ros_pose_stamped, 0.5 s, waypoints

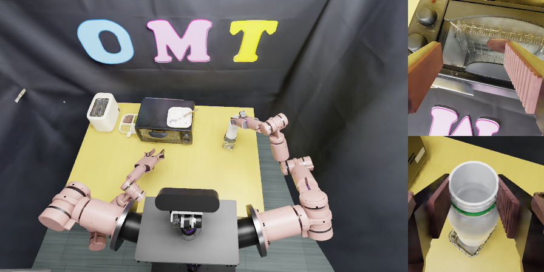R 566 -206 305, 66 24 -71, 34 -94 -1, 33. L 403 221 190, 79 -21 -57, 11 97 -22, 50. Camera -145 -34 1276, 52 0 -85, 3 -100 2
right_pose: {position: {x: 0.5662, y: -0.2059, z: 0.3051}, orientation: {x: -0.910, y: -0.158, z: -0.377, w: 0.069}}
right_gripper: {position: 0.0331}
left_pose: {position: {x: 0.4026, y: 0.2211, z: 0.1899}, orientation: {x: -0.001, y: 0.887, z: -0.121, w: 0.446}}
left_gripper: {position: 0.0504}

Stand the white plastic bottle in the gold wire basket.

right_pose: {position: {x: 0.5707, y: -0.2041, z: 0.2463}, orientation: {x: -0.911, y: -0.160, z: -0.375, w: 0.067}}
right_gripper: {position: 0.0238}
left_pose: {position: {x: 0.4027, y: 0.2211, z: 0.1901}, orientation: {x: -0.001, y: 0.887, z: -0.121, w: 0.446}}
left_gripper: {position: 0.0522}
